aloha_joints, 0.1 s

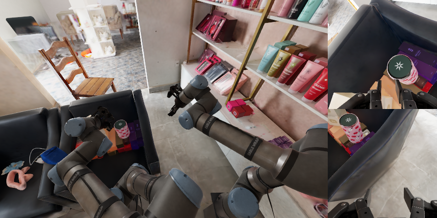R joints -48 -86 -105 -52 100 -18, 476 8 325, 22 42 -88, 89 -46 0, 62. L joints -34 -52 -135 -55 58 85, 411 416 307, 67 3 -74, -45 -78 -44, 29. Camera -103 35 945, 70 3 -72, 0 -100 -3
[-0.599, -0.905, -2.348, -0.959, 1.008, 1.486, 0.33, -0.838, -1.498, -1.839, -0.910, 1.741, -0.320, 0.71]

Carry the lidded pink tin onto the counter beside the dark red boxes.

[-0.543, -0.967, -2.453, -0.791, 0.915, 1.732, 0.15, -0.788, -1.760, -1.624, -0.920, 1.857, -0.573, 0.64]
